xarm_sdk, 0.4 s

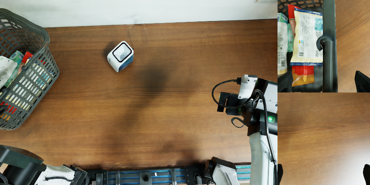R 245 -325 214, 54 -13 -83, -17 -99 4, 97. L 251 487 277, 58 -20 -79, -51 -84 -16, 76. Camera 15 30 919, 36 -2 -93, -5 -100 0
right.set_servo_cartesian([245.1, -324.6, 214.2, 177.1, -33.8, -7.9])
right.set_gripper_position(850)
left.set_servo_cartesian([250.7, 486.7, 276.8, -168.7, -36.3, -37.9])
left.set_gripper_position(666)

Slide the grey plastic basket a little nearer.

right.set_servo_cartesian([245.1, -324.7, 214.1, 177.1, -33.7, -7.9])
left.set_servo_cartesian([253.2, 478.8, 268.1, -169.3, -34.7, -37.8])
left.set_gripper_position(663)
